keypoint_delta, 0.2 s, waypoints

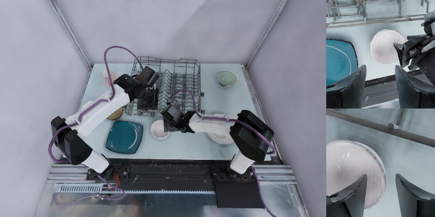R 17 806 357, -26 83 49, 96 20 18, 42. L -70 650 385, 19 91 36, 98 -14 -16, 42. Camera 855, -2 86 51, 100 2 0

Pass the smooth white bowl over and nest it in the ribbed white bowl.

R500500500540508508460492492 L500500500496501501504499499
